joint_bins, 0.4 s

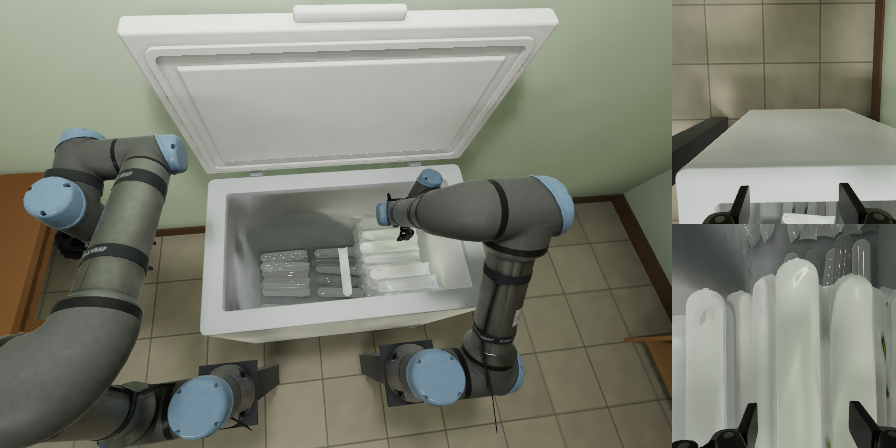R joints -90 -133 -112 -38 100 -90, 489 -350 544, -23 17 -96, 97 0 -23, 64. L joints 93 -79 95 74 90 92, 351 409 910, 0 0 -100, 100 0 0, 64. Camera 78 1 1688, 38 -9 -92, -11 -99 5

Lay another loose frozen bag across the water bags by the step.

130 119 125 142 127 130 186 128 128 128 128 128 128 186
